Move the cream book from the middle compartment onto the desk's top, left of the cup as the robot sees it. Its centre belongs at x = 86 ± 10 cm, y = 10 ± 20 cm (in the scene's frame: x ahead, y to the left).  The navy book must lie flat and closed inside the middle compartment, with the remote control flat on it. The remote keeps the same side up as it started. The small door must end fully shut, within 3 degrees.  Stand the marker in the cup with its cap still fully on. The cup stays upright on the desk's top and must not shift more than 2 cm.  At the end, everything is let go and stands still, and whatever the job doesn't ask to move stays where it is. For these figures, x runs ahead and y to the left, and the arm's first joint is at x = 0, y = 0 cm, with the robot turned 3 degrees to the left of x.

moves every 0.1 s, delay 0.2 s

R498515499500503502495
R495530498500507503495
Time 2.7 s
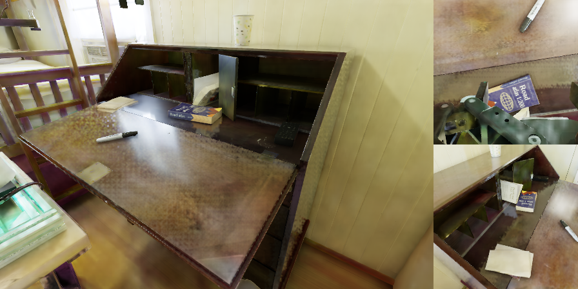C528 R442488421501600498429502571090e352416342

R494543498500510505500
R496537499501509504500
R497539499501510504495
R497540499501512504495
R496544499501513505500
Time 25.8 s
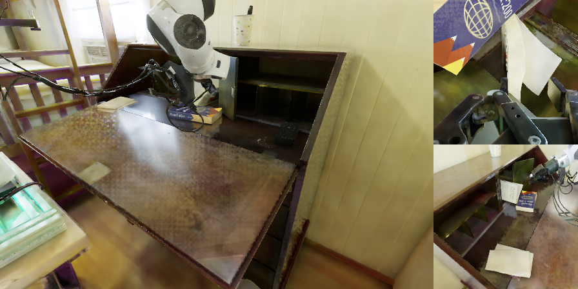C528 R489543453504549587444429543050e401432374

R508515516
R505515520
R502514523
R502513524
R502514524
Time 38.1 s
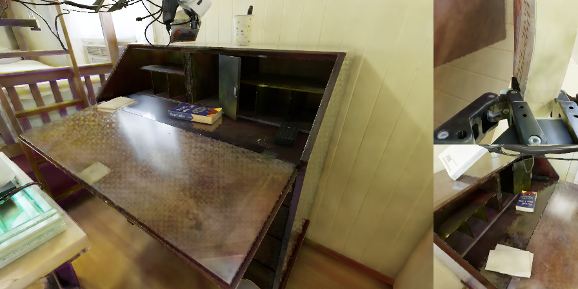C528 R479492519508544589495411544026e389433389

R505499515501500504490
R502500513501499503490
R500498511501499502490
R499500510
R498501509
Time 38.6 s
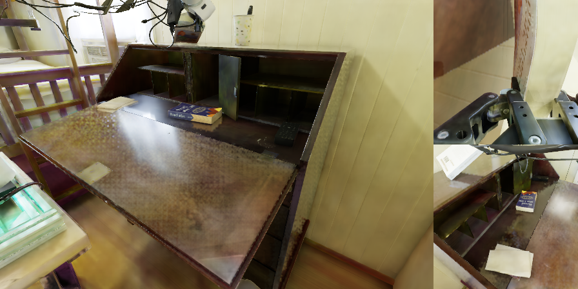C528 R483495523509545589500411545026e392437393

R498504509
R497505509
R497504508501498502490
R496504508501498502490
R496503507501498502490
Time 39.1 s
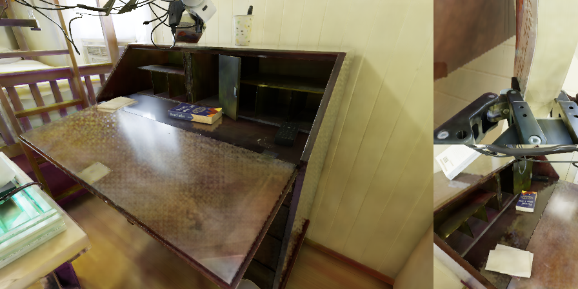C528 R484496524509545589500411545026e393438394

R495503507501498502490
R495503506501498502490
R495503506501498502490
R495503506501498502490
R495503506501498502490
R496503505501498502490
R497504505501498502490
R499505502501498502514
R500505499501498502513
R503507493501498502516
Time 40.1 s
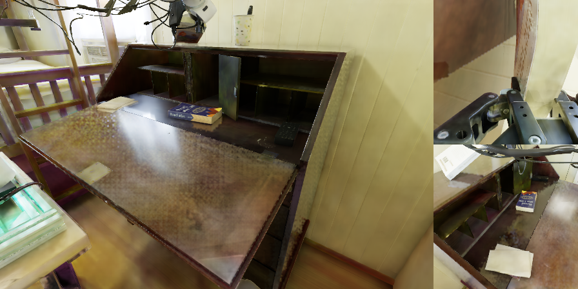C528 R484496524509545589500411545026e393438394

R503504488502498502510
R500499486503497502500
R496496484504497502500
R493495484505496502500
R489495483505496502500
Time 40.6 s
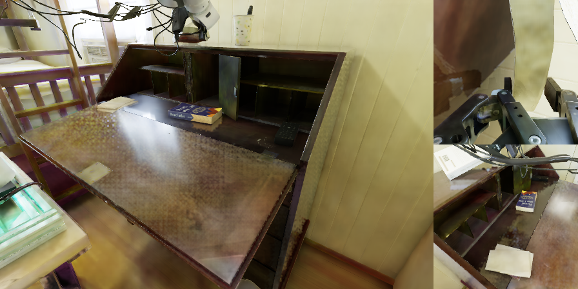C528 R488503520510547588501412547042e395440394

R486492482505495502500
R484489481505495502500
R483487478504495503500
R482486477504495503500
R481481476504495503500
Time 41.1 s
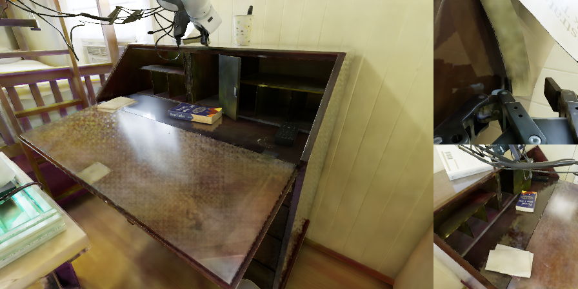C528 R490506515512547588500412547042e395439393

R481477477504495503500
R477473475504493500500
R474471472503491497500
R469472465501486491500
R465474459499483487500
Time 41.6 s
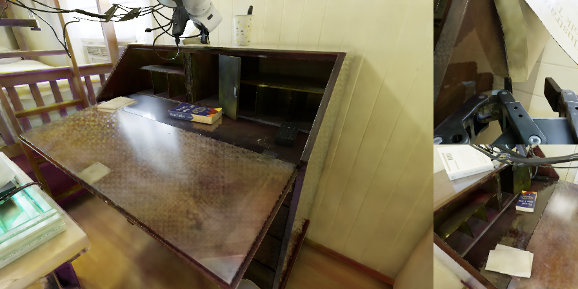C528 R490504508512547588499412547042e394435388

R462475455498481484500
R460476453498480483500
R459478452498480483500
R459480451497480483500
R461487449496481484500
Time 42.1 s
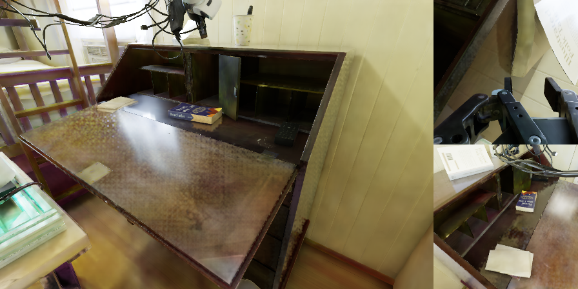C528 R486500496509550586474418551042e388428380

R463493447494483486500
R467501447493485489494
R470507448492488491494
R472507457493490494500
R476512459493492496494
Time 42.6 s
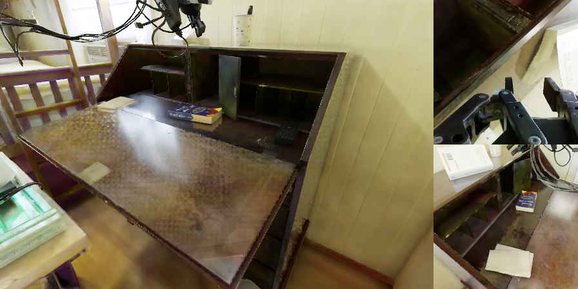C528 R480501477507560580447435554035e381422370

R479516459492494497494
R483520457491495497500
R486523457490496497493
R488524458490496496493
R489524460491496496493
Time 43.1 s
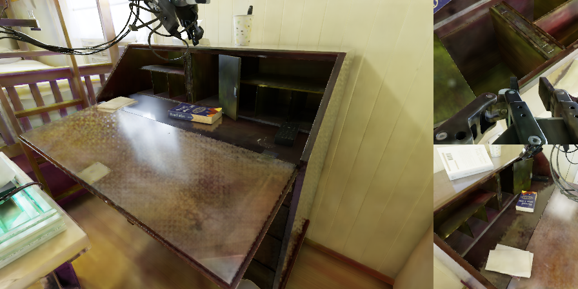C528 R479509464508569572441446559029e378420366

R492526463491495496493
R495528465491493496494
R498528469492493496500
R504531474493492495500
R509535479493490494500
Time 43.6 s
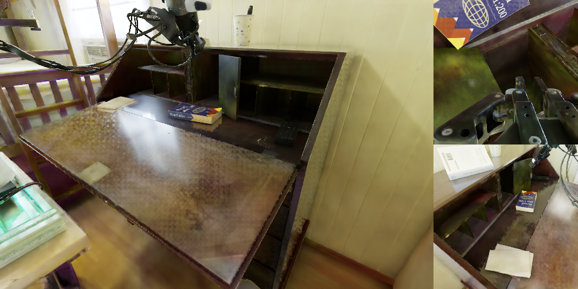C528 R481520451513578561435460565016e378420366

R512537482493490494500
R516539486493489494492
R520538490494488494492
R524537493494487493495
R519526497497490496500
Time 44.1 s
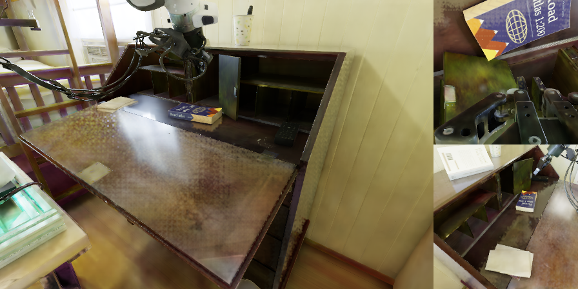C528 R487534443516583553425475562011e384422369

R520526498497490496500
R522527499497489495500
R523528498497489494500
R519524500499491496500
R516522501500492497492
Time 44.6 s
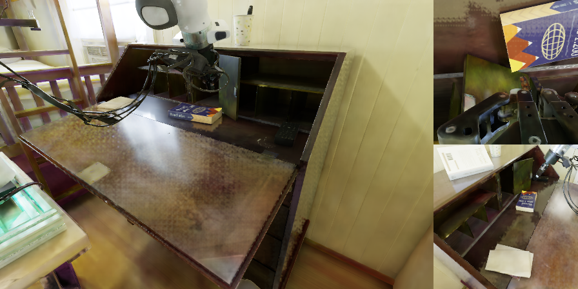C528 R496546440518586547416488554008e392428375

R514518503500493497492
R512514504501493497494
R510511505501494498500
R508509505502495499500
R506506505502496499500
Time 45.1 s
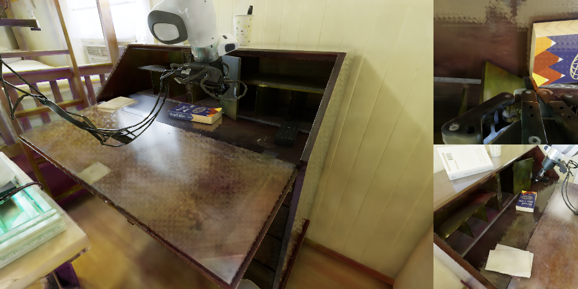C528 R503555437520588543411497546000e399433380

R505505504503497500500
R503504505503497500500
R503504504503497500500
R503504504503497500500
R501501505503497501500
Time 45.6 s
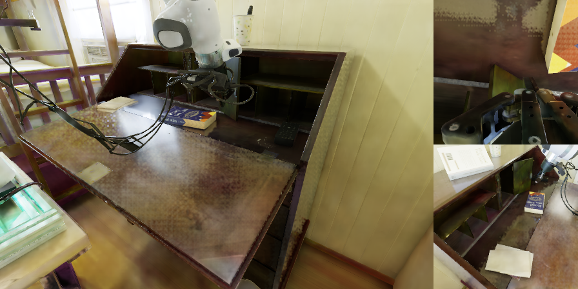C528 R506559437521588542410502543000e402436381

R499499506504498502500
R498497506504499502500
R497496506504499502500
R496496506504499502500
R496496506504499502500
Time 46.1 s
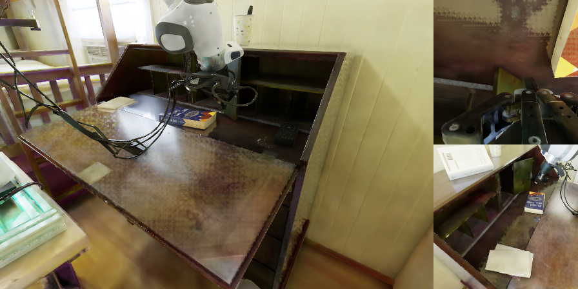C528 R507561437522588541409503541000e403438382

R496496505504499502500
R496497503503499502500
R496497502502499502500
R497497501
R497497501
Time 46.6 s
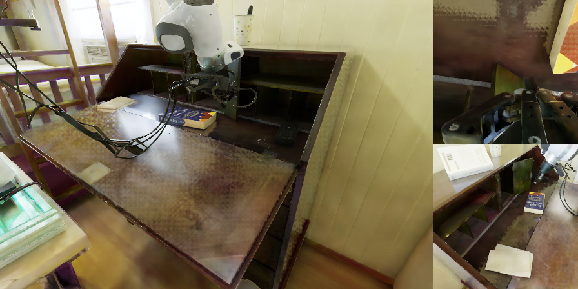C528 R507560438521587544409501541000e403438382

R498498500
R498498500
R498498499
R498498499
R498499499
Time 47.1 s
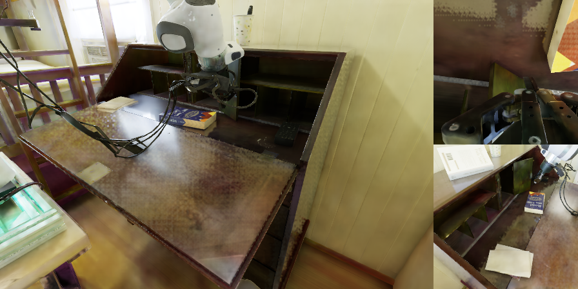C528 R507560438520587545409500541000e403438381

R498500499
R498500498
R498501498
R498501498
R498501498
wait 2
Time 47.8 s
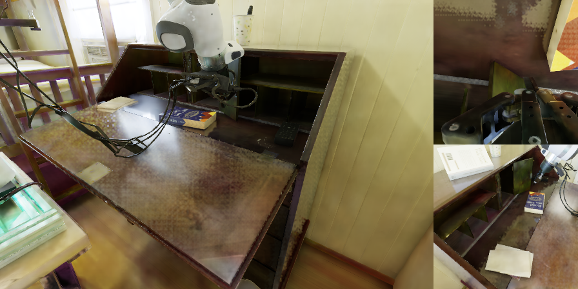C528 R507560438520587545409500541000e403437381

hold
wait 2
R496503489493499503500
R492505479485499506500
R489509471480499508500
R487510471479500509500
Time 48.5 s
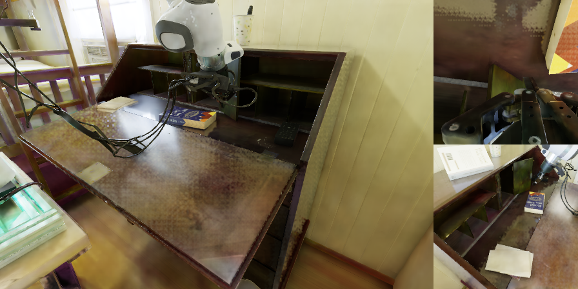C528 R506560436518589543408500539000e403437381

R488518479484501507500
R492526485488502505500
R493531493492502503500
R495534498494502502500
R492526504495502500500
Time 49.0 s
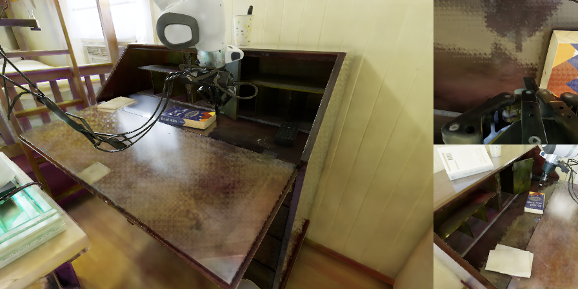C528 R501564428509596526407499537000e401437384

R490518509496503499500
R485510514497503498500
R481506517498503498500
R474503518498503497500
R468501520499502498500
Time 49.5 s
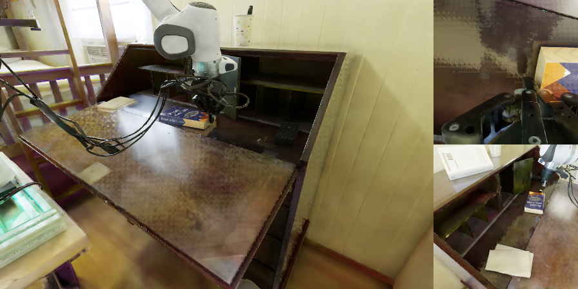C528 R495572429506597522407498537000e401439386

R463499521499502498500
R461498522
R461498521499503498500
R461497520499503498500
R475485509499502498500
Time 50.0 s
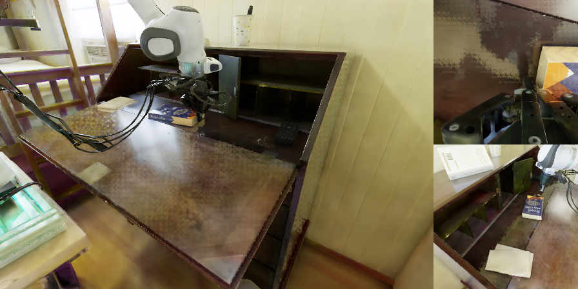C528 R483573436507597522407498537000e396436388

R489473498
R497467489499499498500
R499467483499496498500
R490477483498489499514
R482486485496483499508
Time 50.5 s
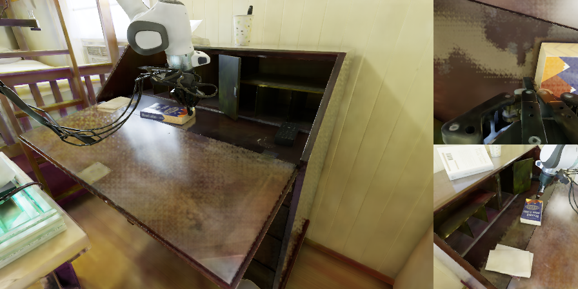C528 R476567439508597522407500536000e390431385

R477494487495478498511
R476498487495475498500
R476500489496473498512
R475499490496473498506
R476499490496473498511
